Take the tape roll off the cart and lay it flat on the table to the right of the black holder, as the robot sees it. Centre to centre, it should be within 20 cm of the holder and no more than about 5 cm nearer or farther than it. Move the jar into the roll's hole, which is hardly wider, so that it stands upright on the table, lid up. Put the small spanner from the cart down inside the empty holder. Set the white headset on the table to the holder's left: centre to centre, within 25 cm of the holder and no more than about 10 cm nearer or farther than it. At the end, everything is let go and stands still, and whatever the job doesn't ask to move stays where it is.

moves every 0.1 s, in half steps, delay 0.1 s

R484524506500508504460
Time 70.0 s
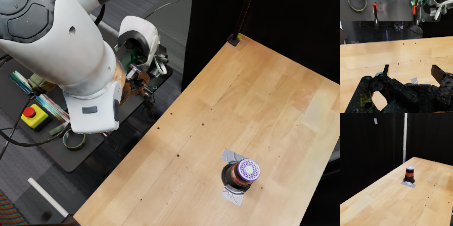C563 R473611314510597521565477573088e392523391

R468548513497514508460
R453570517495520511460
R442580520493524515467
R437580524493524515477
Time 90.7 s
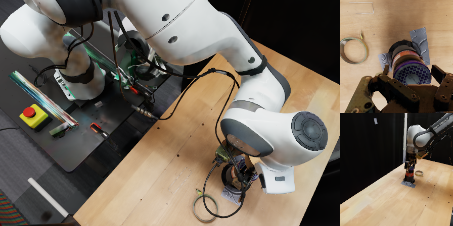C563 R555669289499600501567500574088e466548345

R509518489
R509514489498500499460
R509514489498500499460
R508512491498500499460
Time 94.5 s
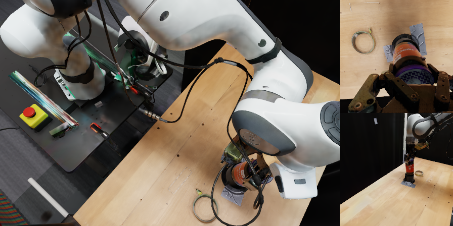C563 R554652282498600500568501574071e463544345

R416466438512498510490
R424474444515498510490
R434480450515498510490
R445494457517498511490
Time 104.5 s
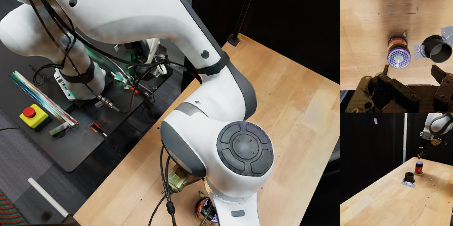C563 R529646271510599490566501575088e445531351

R479500603492504509500
R479496603490504508500
R481494602488504507500
R484492602490504505500
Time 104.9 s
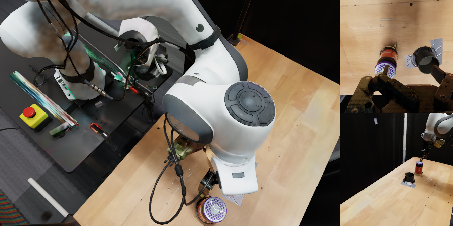C563 R528646286504599489566506575088e442527357

R484492602488502504500
R484492602489502502500
R484494602489502502500
R483494603489502502500
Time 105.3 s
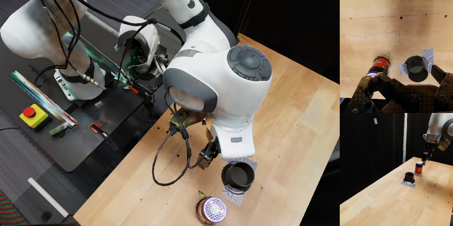C563 R528646299502599486565509575088e438524362

R483492603491502503500
R481492602491502503500
R478490600490502505500
R475490601490502505500
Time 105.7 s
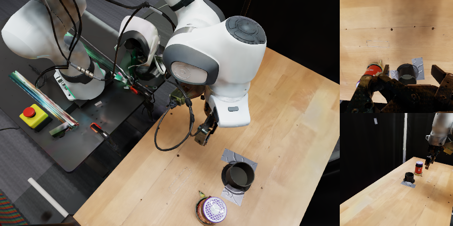C563 R526646315498599484565513575088e433522368

R474490600490502505500
R472490599488502504500
R470490597488502504500
R470490595489502502500
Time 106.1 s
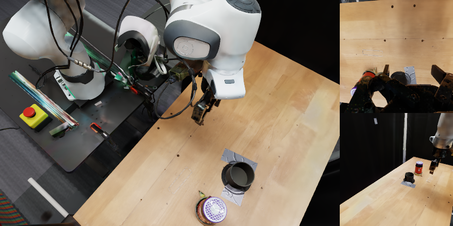C563 R524645329495598482564517575088e429521372

R467490595489502502500
R466490593489502502500
R466490593488502504500
R467490591488502504500
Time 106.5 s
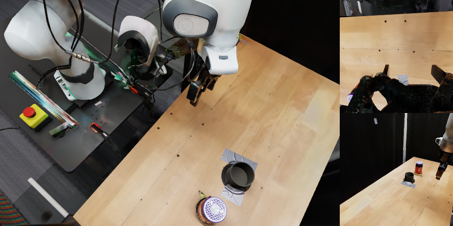C563 R521645343492598480563520575088e425520376

R467490591489502502500
R468490589489502502500
R466490590489502502500
R465490591489502502500
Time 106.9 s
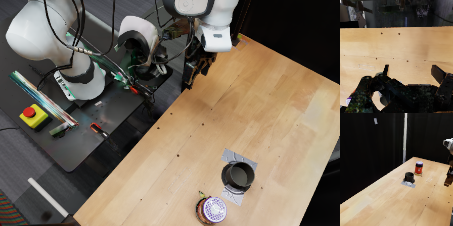C563 R517644357489597477562525575088e422519379

R465490594490502501500
R462492595492502502500
R461492594492504502500
R460492591492504502500
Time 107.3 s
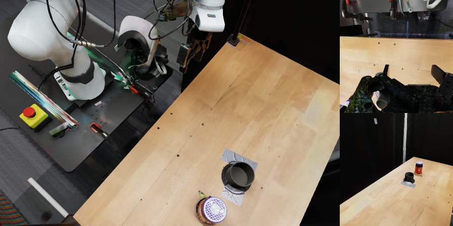C563 R512643371486595474560530574088e419519382

R461492589492504502500
R460492588492504502500
R460492588492504502500
R460490588492502502500
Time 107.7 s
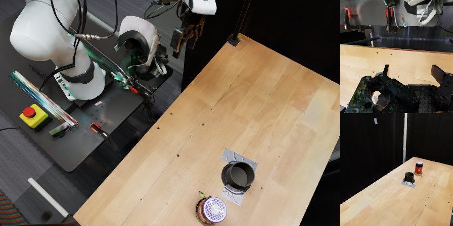C563 R506642385482594471559534573088e416519385

R460490588490502501500
R461488587490504501500
R460488588492504502500
R460486588492504502500
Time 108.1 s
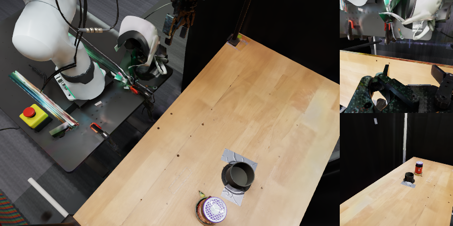C563 R499641398479592468557538573088e415519386

R461488587492504502500
R459488585491504503500
R458490587490504505500
R458492587491504506500
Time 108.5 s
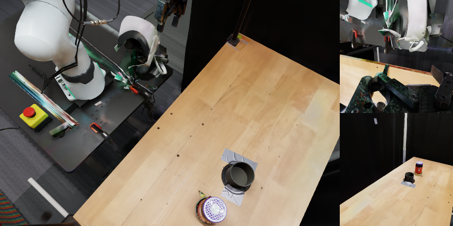C563 R491639412476590464555543571088e414520388

R457494589490504508500
R455496588490504508500
R457498584490504508500
R469500566494504506500
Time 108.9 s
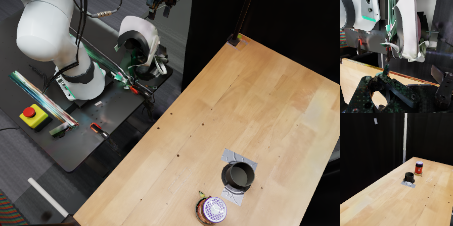C563 R483638423472587460553549570088e416520389

R476500556494504506500
R478500548495504504500
R481500545493504503500
R482502543494504501500
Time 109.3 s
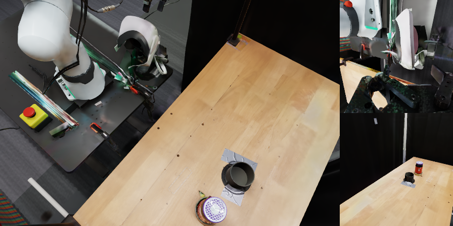C563 R479637428469586459551551569088e419520390

R485502538494504501500
R487502535496504500500
R489502531496506500500
R490500530496506500500
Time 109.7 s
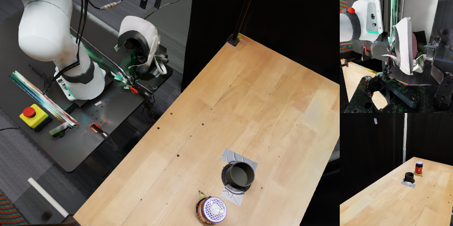C563 R477637432468584457550554568088e421520391

R491500528
R491500528
R495502523
R498502518
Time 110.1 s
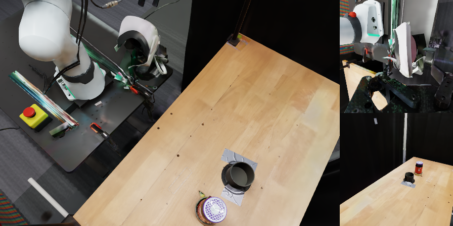C563 R475637434467584457549554568088e422520391

R500502514
R501502513
R501504513
R502504511
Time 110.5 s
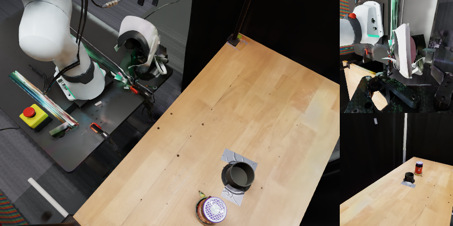C563 R475637435467584457551554567088e423521391

R502502508
R502502504
hold
R504500498
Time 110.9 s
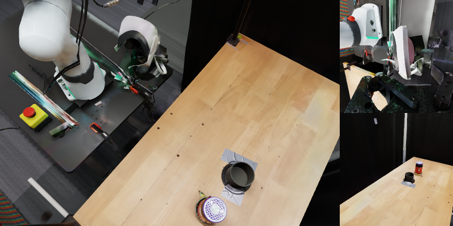C563 R475637436466584457552554566088e424521392

R505500496
R503500495
R503500495
R503500495
R502500497
hold
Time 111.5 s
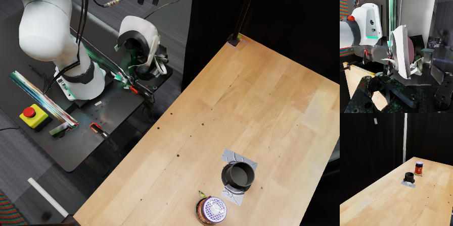C563 R475637436467584457552554566088e424521392

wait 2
R483524489500488500500
R467546481500478500500
R458562477502472501500
R459568471502476501500
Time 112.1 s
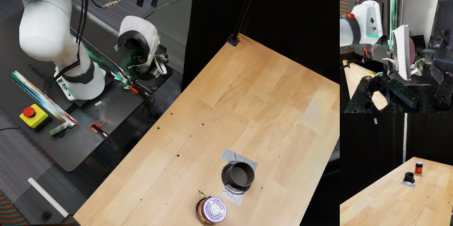C563 R472641435469583454547555569088e423521392

R469562468503482499500
R480552468504488498500
R485542471504492498500
R489534476504494498500
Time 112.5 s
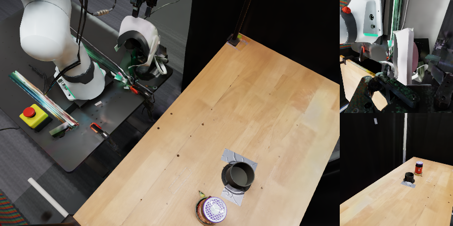C563 R468649431471583452543556571088e423521392

R491528480504494498500
R494522484504494498500
R495518485504494498500
R497518486504494498500
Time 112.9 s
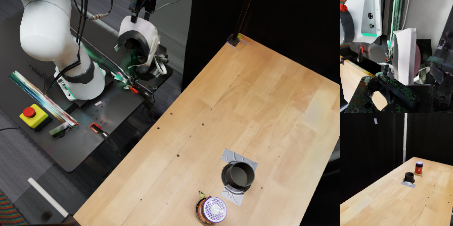C563 R466653429472583452542556572088e423521392

R497520486
R497518486
R496516488
R499512490
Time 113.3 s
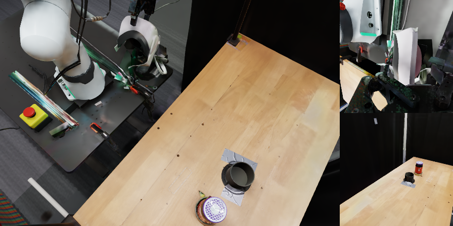C563 R466655428472583452542555572088e423521392

R500508493
R502506494
R502506494
R502506494503498499460
